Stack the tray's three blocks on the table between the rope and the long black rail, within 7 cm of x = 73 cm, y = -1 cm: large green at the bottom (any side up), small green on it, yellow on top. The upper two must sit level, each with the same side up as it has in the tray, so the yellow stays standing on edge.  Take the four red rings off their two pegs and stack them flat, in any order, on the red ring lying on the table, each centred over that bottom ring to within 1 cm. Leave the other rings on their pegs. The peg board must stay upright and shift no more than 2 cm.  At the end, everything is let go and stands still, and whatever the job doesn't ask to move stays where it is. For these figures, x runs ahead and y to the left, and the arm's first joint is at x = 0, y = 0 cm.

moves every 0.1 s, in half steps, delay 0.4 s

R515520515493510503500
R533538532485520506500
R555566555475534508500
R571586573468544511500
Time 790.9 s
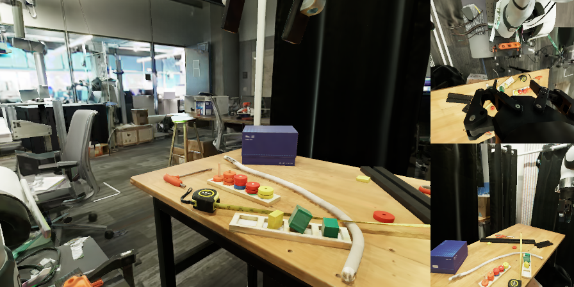C512 R512489318474595514442472577084e418414269

R582596585465550514500
R591598590461554516500
R598598592461556516500
R603596592461556516500
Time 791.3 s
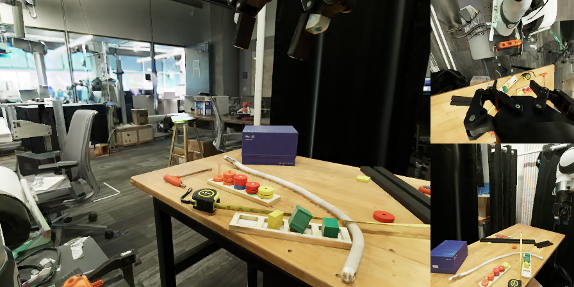C512 R517496323474596510453479586084e425411275

R603598592461556516500
R603598594461556516500
R599600593461556516500
R594604591461556516500
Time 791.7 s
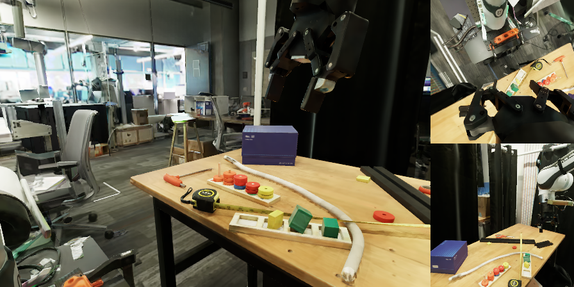C512 R526509333469595501476492597084e442408288

R578598578465550514500
R560590566471542514500
R539574549480528510500
R523560536488516507500
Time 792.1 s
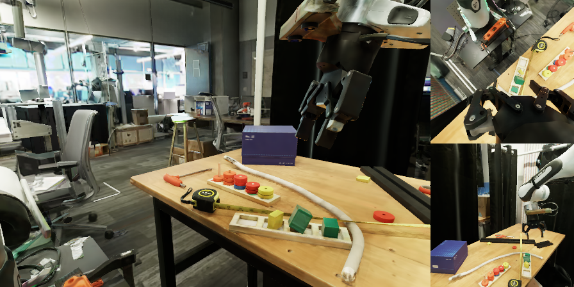C512 R540527347461592492507512599084e466414308

R508540525493510505500
R499528518497508503500
R498514516501506502500
R501504513
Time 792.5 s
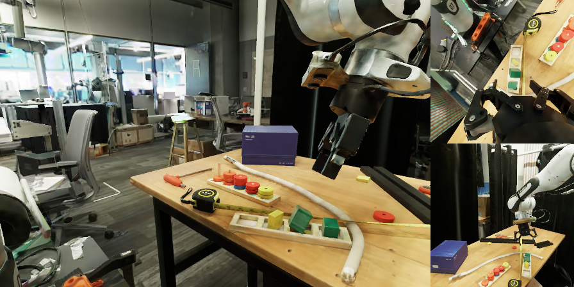C512 R546540353456589488520523595084e479422319

R503498512
R503496512
R503496512
R504496509
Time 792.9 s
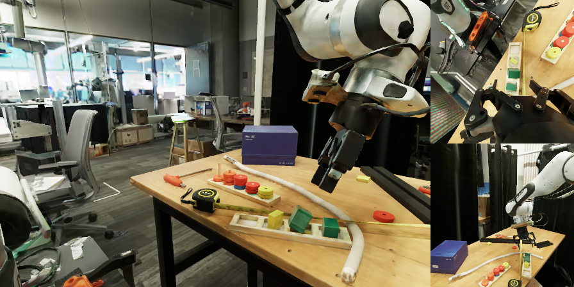C512 R546546354454588486521526594084e483426322

R502498506
R502498504
hold
hold
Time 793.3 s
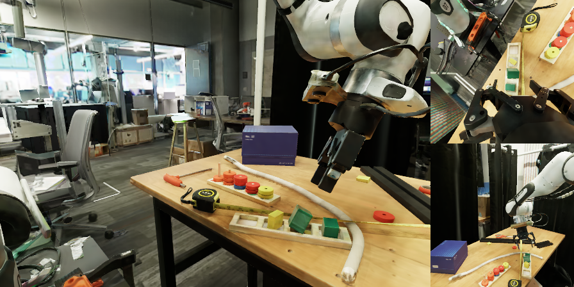C512 R546546356454588488523525594084e483426322

hold
hold
R492520501499500503477
R484534502500498504477
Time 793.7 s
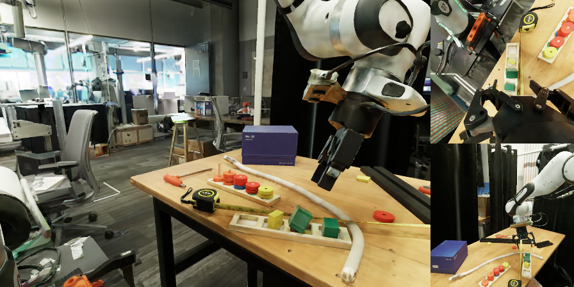C512 R547545356454588488523525594084e483426322

R478544505499498507480
R480542504500498504491
R480538499
R483530496
R482524494
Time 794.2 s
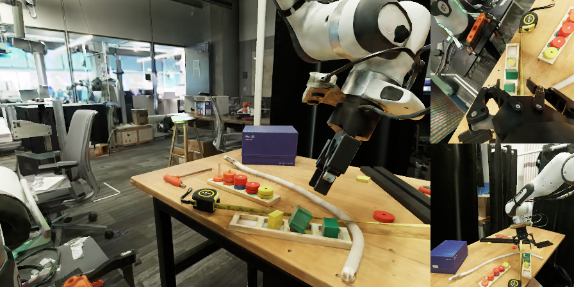C512 R545547357453587488523526594066e483426322

R482520492
R484516493
R484516492
R484518492
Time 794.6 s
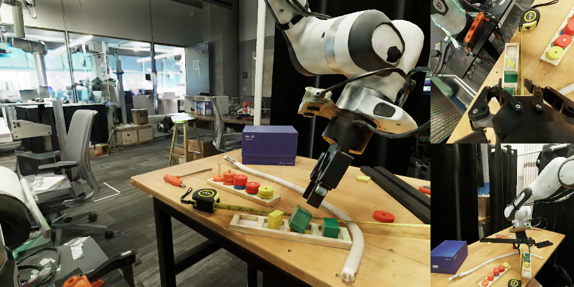C512 R544553357451586487522527594061e485428324

R482518492
R484514493
R487510495
R490506496
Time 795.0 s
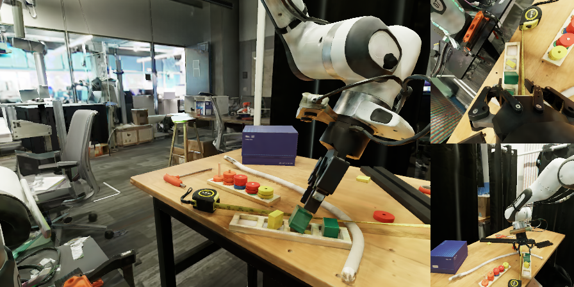C512 R542555357451586487523527594061e485429324

R491504495
R492502497
R492500497
R495496498
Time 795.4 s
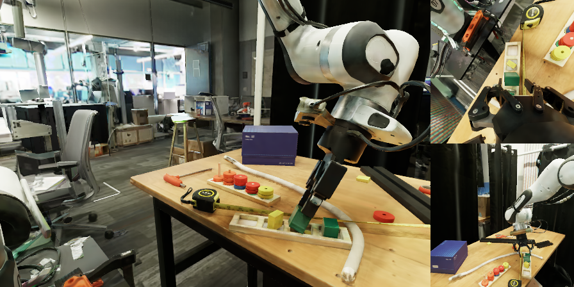C512 R541557357451586487523527594061e485429324

R497494499
R499492498
R499492498
R499494498
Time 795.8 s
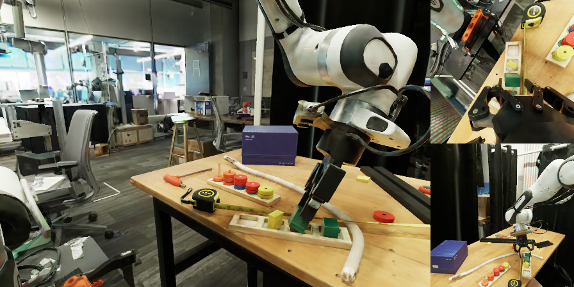C512 R541558356451586487522526594061e485429324

hold
hold
hold
hold
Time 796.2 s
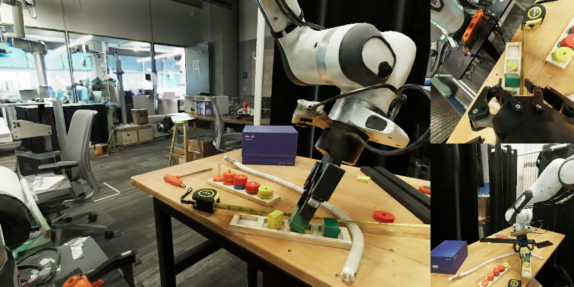C512 R540557356452587487522526594061e485428324

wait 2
R502502499500500500460
R502502499500500500460
R502502499500500500460
R500502500500500500460
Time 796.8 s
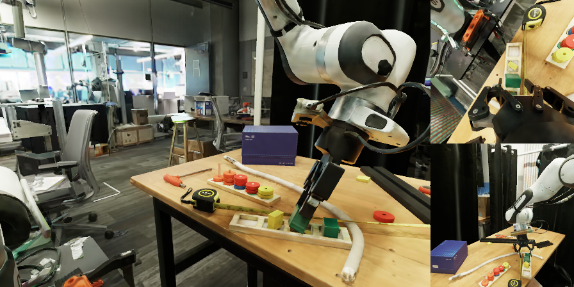C512 R540557356452587487522526594061e484428324

R500502500498500501460
R500502500498500501460
R500502500498500501460
hold
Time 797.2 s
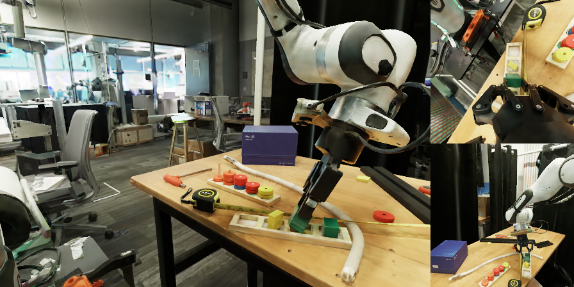C512 R540557356452587488522526594040e484428324

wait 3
R497494499
R495486498
R494472496
R494458496
R499436503499500498490
R507420506
R530426537503502486490
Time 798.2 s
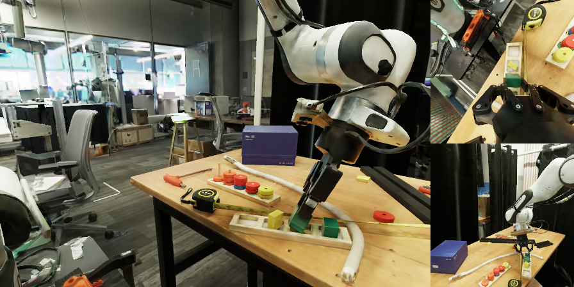C512 R540557356452587487522526594040e484427324

R554438564504502477490
R576464596505502470490
R594486619506504463490
R604504632506504461490
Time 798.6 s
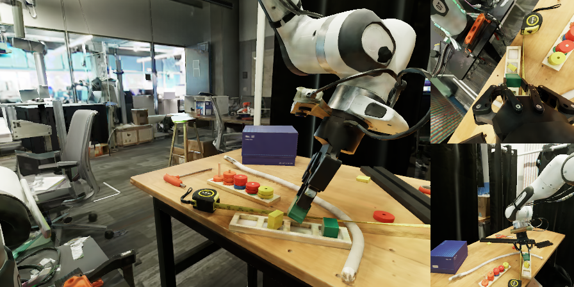C512 R541550358453588489522524595040e482426323

R611518638505504459490
R615524639505504459490
R618526635505504459490
R610526621506504463490
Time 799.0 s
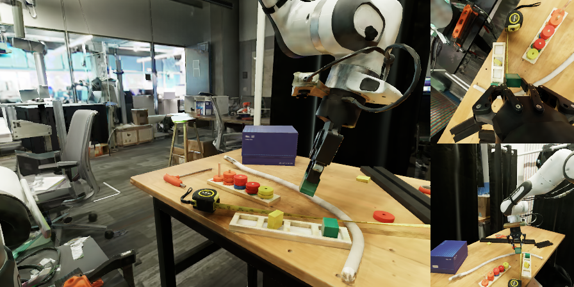C512 R550545372466594493525516595040e480426325

R602526607505502465490
R585530582503502475490
R572534565499502483490
R554536543500502489490
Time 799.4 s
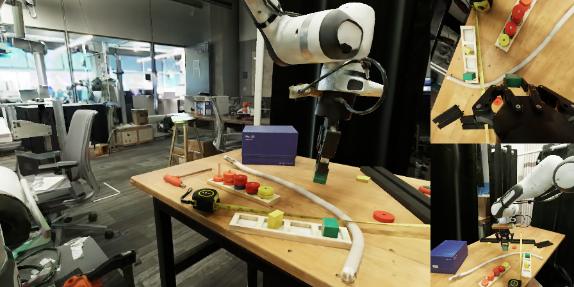C512 R564547392486599498529506595040e483432333

R544538527499502492490
R533534517498502494490
R525528509
R523520508
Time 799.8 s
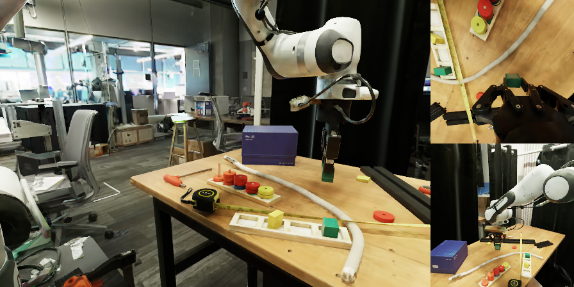C512 R574552405497600501530500596040e486440340

R521516504
R519510505
R519508503
R519504503
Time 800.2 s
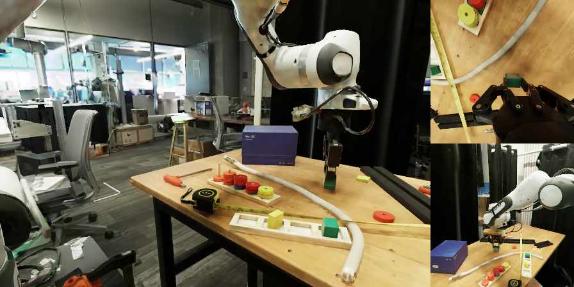C512 R575557407498600500529501596040e488444342

R517502504
R517500504
R517498504
R517498504
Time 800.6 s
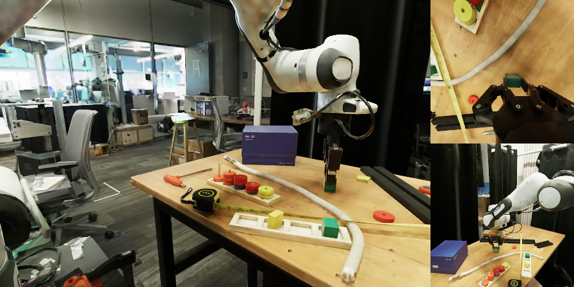C512 R576560407498600500529501596040e489446343

R517500504
R516500502
R511502500
R506502500
hold
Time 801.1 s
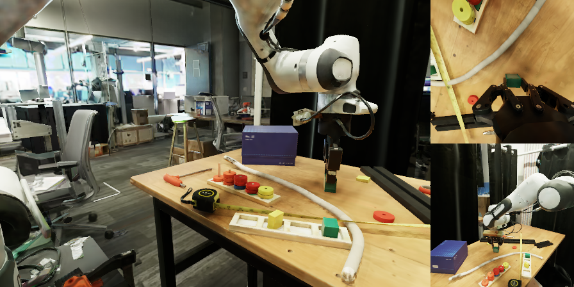C512 R577559407499600500530501595040e489446343

hold
hold
hold
hold
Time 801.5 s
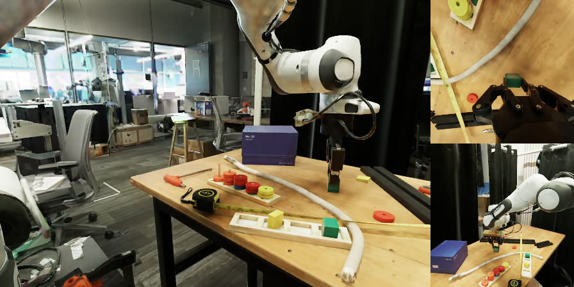C512 R578560407500600499530501595040e489447343

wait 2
R497498499500500500522
R497498499500500500522
R497498499500500500522
R497498499500500500515
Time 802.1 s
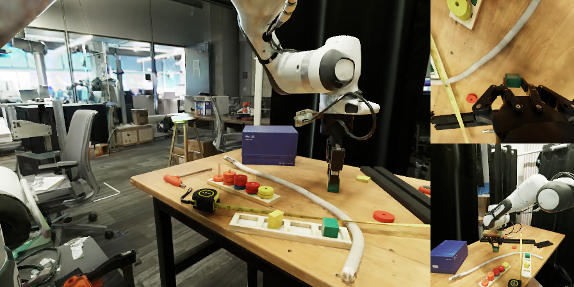C512 R578560407499600500530501595040e490447343

R497498499500500500505
hold
hold
hold
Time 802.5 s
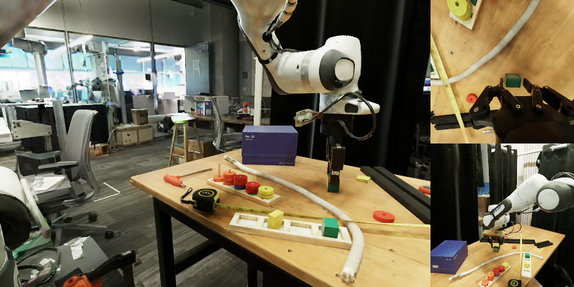C512 R578560407499600500530501595062e490447343

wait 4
R497490497
R493480494
R493466494
R491454493
R484438483
R479428474
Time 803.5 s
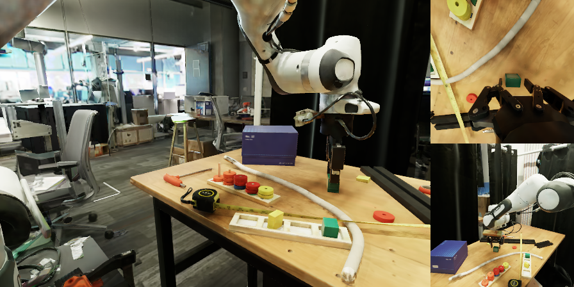C512 R578559407500600500530500595061e490447342

R463430435497500503495
R446436401497502503495
R429452363
R418464341
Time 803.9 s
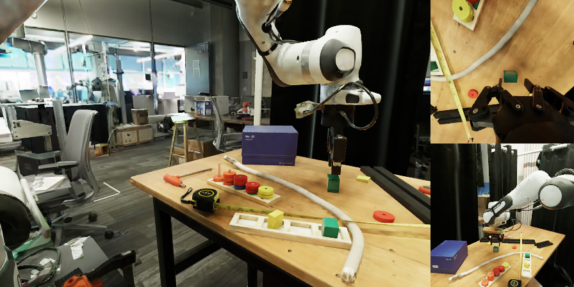C512 R579553408501600501530499595061e488443341

R411474331
R405480327
R405484331
R407486337502494499500
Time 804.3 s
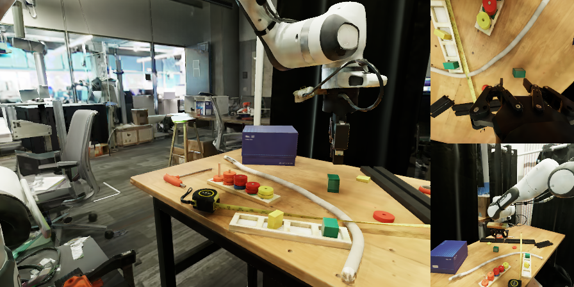C512 R574543394501600499533500595056e481431332

R418496358504494498500
R428506378504494498500
R446520410504496500500
R463532435
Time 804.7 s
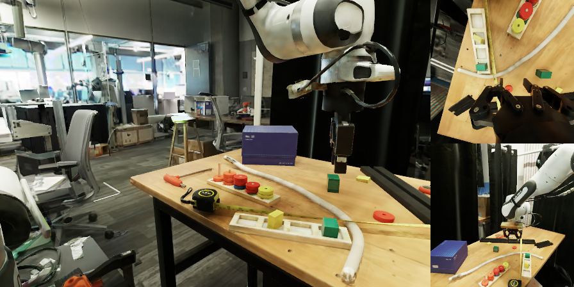C512 R564542372500600498533502594056e473420322

R480536461
R493536477
R502524488
R508514494
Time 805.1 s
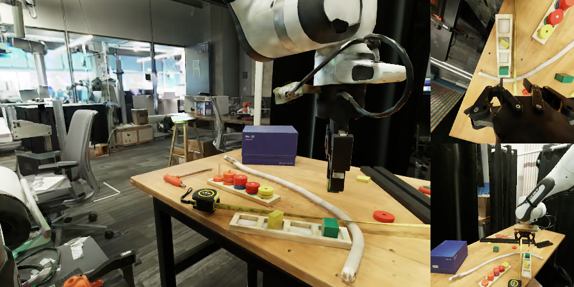C512 R553544354500600499532501595056e466414311

R511508495
R514504497
R514504497
R512504497
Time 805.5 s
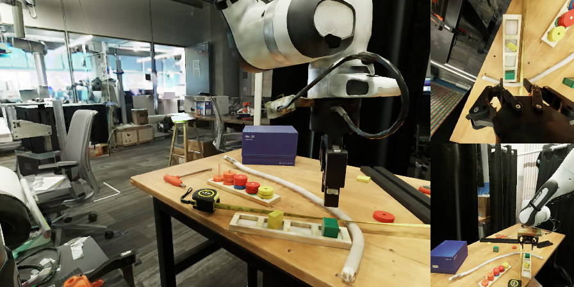C512 R551548352500600499532501595056e465413310

R510504498
R509502501
R506500504
R506498504
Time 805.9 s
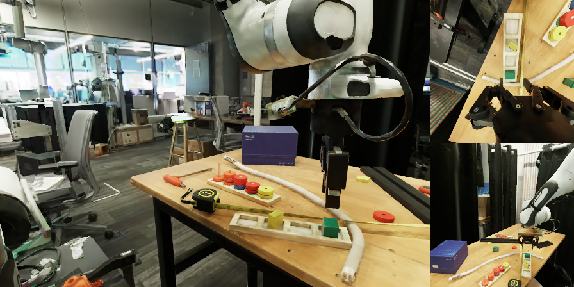C512 R552549351500600499531500595056e466413310

R503498503
hold
hold
hold
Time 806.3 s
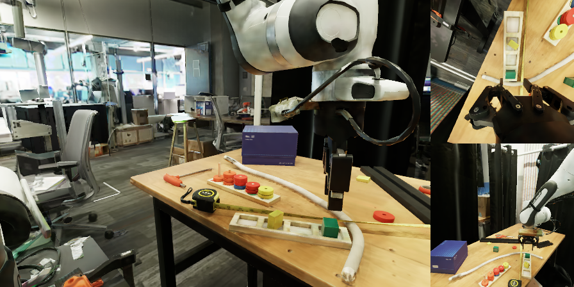C512 R552549351500600500531500595056e466414311

hold
R497518499
R497532499
R497542499
R500538500
R501536502
R502528504
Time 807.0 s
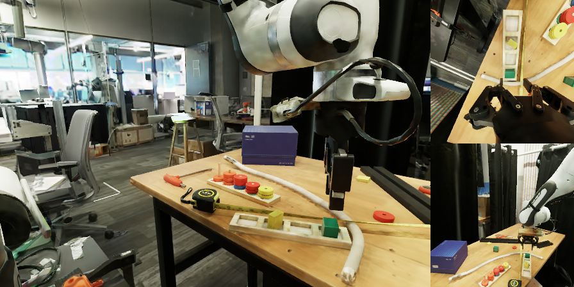C512 R553550351500600500531500595056e467414312

R500524504
R500522504
R502520504
R502520504
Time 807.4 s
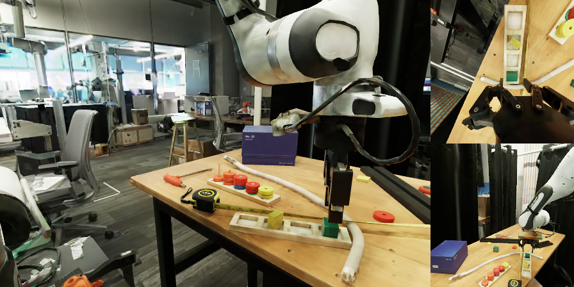C512 R553555351499600499531501595056e469416314

R501518502
R501512502
R501508502
R502504504
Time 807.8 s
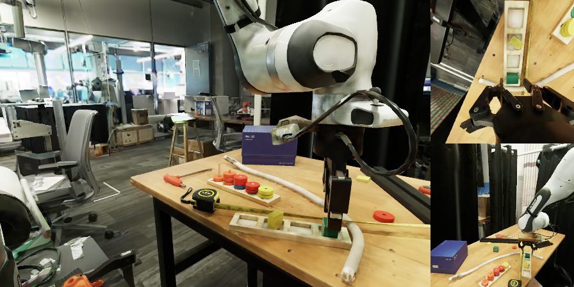C512 R553558351499600499531501595056e471417316

hold
hold
hold
hold
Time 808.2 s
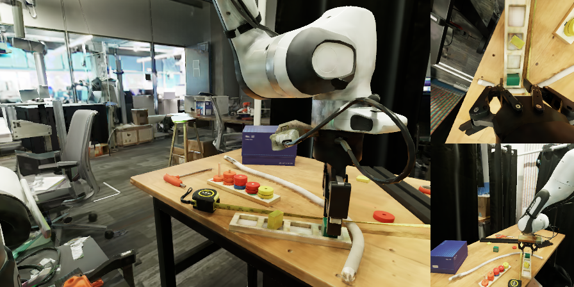C512 R552560351499600499531501595056e472418317

hold
hold
hold
hold
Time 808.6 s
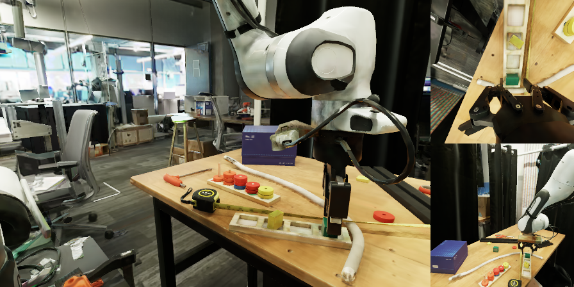C512 R553560351500600500531500595056e472418317

R497500497500500500460
R497500497500500500460
R497500497500500500460
R497498499500500500460
